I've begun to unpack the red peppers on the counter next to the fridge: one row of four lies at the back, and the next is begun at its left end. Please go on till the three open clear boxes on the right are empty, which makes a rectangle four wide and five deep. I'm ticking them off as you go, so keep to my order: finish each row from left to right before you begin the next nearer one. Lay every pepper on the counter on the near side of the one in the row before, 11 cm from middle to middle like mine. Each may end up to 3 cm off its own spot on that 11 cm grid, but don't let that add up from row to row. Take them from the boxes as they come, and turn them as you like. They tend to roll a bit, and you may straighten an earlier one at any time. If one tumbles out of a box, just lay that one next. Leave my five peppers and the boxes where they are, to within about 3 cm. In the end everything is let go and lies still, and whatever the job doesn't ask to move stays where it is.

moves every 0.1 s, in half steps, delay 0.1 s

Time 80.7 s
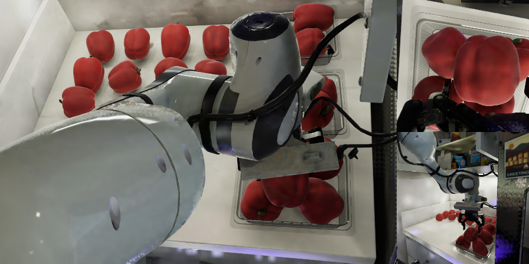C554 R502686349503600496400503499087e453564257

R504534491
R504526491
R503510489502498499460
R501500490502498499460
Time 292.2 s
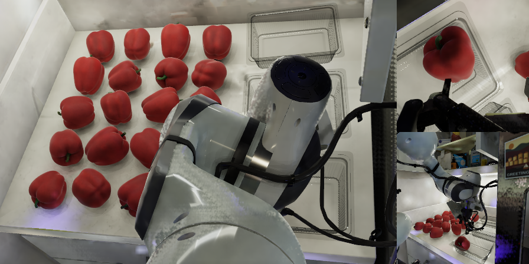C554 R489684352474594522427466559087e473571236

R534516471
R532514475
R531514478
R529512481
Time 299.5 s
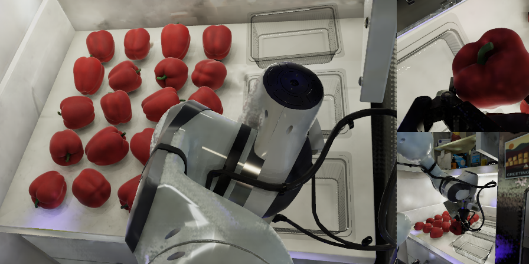C554 R480682351472594520423466554075e472571233

R420512520508466491490
R430518519507468492490
R432530527510464490490
R435542532511460487490
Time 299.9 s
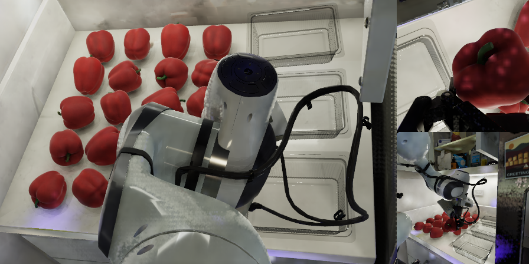C554 R468682354473594518415467541075e473571235

R451544530509464488490
R452560532508462486490
R452570534510460485490
R464566530507466489490
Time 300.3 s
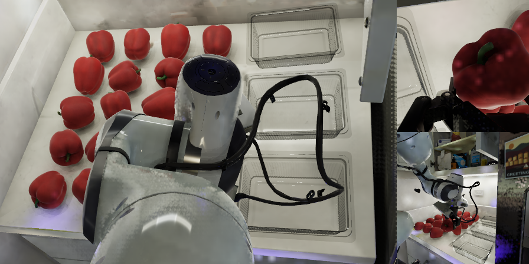C554 R459687358475595517407471523075e474569242

R472574523507466489490
R484574521507468492490
R489572518507470492490
R496560514507478492490
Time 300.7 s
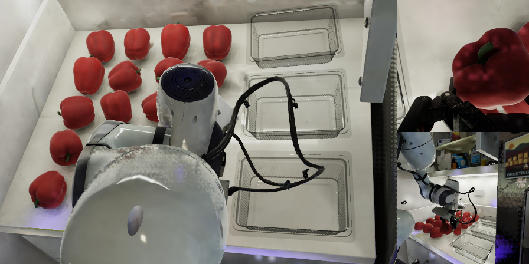C554 R453695361476596515403475507075e473567253

R502554512506484494490
R506548510506488494490
R508544507505492497490
R510540506505494497490
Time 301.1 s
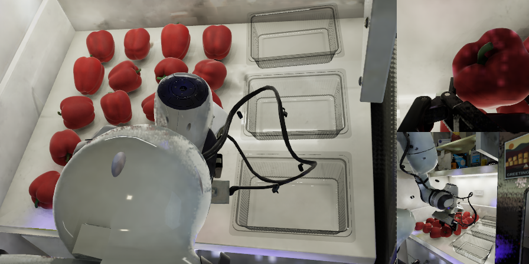C554 R452701362478596515403477500075e471566260

R512534505505494497490
R514534504503496498490
R514534504
R514534504
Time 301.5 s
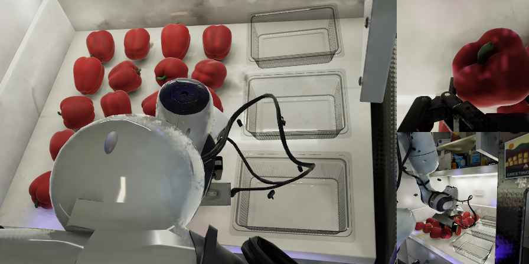C554 R451704362477596514403477498075e469566264

R516528505
R516522505504500495514
R518516504504500495513
R516514505505500497513
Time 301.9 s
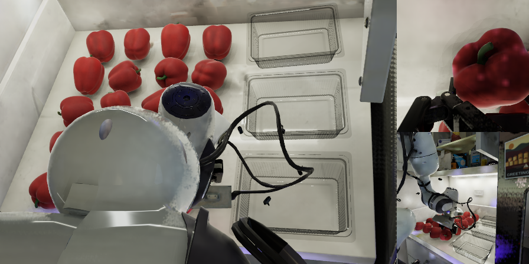C554 R451706362477596514403477498082e468566266

R516512505505500497506
R516512505
R514512501
R510510497
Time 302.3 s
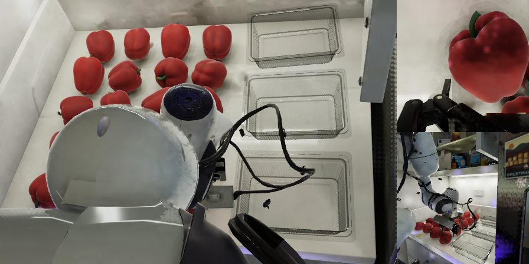C554 R453706363478596516403478498087e468566267

R502508496
R499504498
R497500499
hold
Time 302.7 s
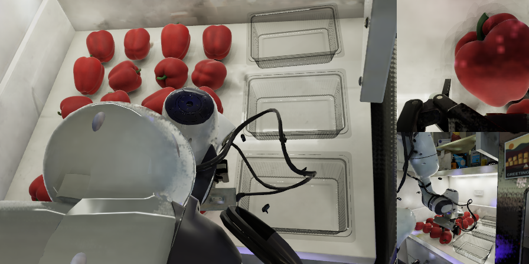C554 R453708362479596516402479498087e467566268

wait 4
R503478498
R508460498
R510424494
R510392490
R509358488
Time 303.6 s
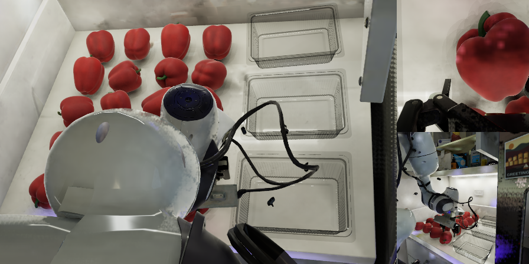C554 R455702362479597516402480496087e469566261

R513336486
R517356481
R524384477
R522432478
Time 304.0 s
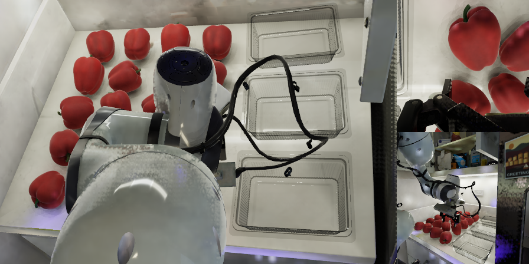C554 R456682362476596517403477496087e473568245

R517464481497504495500
R511486487496504493500
R509494488495504491500
R509496488493504492500
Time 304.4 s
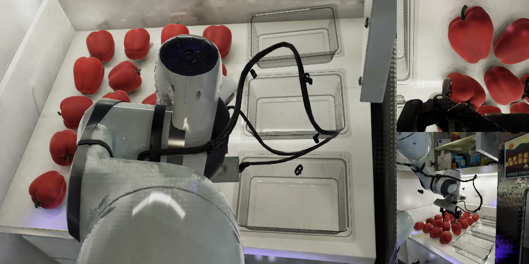C554 R457678361475595519403476495087e475570239

R509496488493504492500
R508496491497504495500
R507494496
R505494497
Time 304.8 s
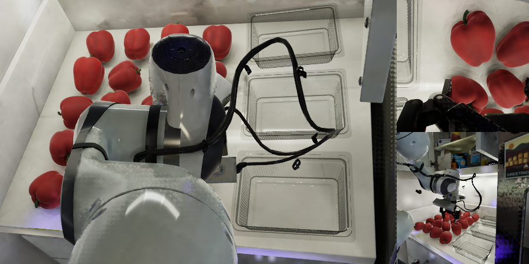C554 R458678360479596517402479498087e474570238

R502496499
hold
hold
hold
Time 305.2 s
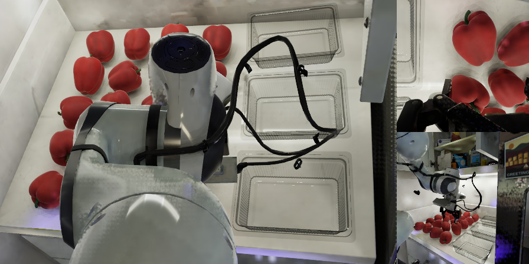C554 R458678360479596517402479498087e474570238

hold
hold
hold
hold
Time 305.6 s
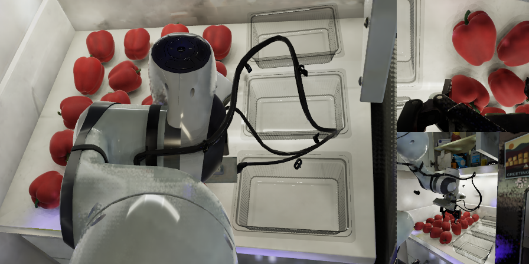C554 R458678360479596517402479498087e474570238

hold
hold
hold
hold
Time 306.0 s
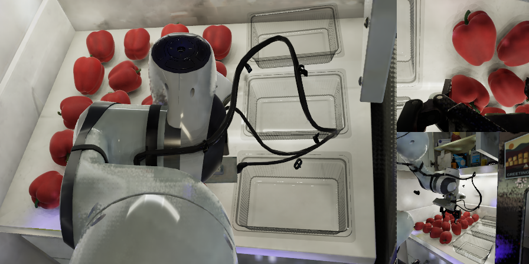C554 R458678360479596517402479498087e474570238

hold
hold
hold
hold
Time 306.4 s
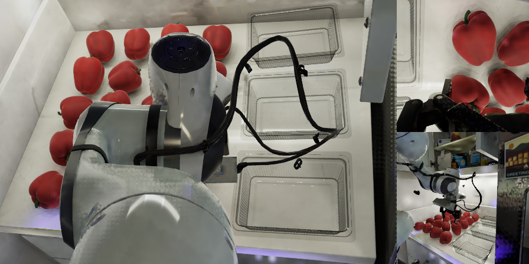C554 R458678360479596517402479498087e474570238

done
